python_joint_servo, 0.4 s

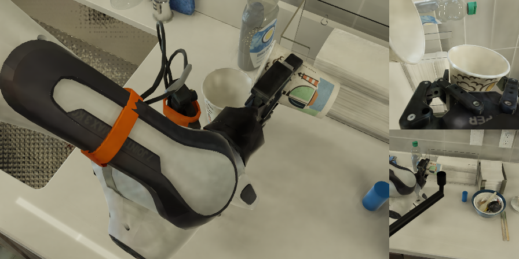R joints 6 31 -44 -126 154 109 -51, 644 -349 189, 99 -13 -3, 1 -11 99, 79. Camera 211 -449 748, 43 26 -86, 52 -85 0
arm.servo_j([0.108, 0.541, -0.770, -2.197, 2.682, 1.909, -0.898])
arm.gripper.move(0.079)

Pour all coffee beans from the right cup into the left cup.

arm.servo_j([0.130, 0.546, -0.757, -2.252, 2.753, 1.814, -1.204])
